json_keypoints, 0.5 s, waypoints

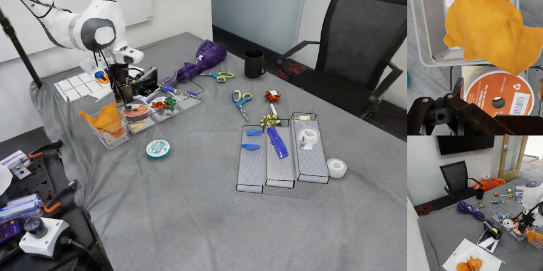R 447 87 86, -15 -8 -98, -1 100 -8, 88. Camera 265 -723 632, 39 62 -68, 81 -58 -6
{"arm": {"points": [465.9, 97.4, 204.1, 447.8, 33.7, 90.4, 446.9, 140.9, 81.4]}}

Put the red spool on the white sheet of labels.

{"arm": {"points": [463.6, 95.5, 154.6, 445.7, 31.4, 41.1, 444.9, 139.0, 31.8]}}
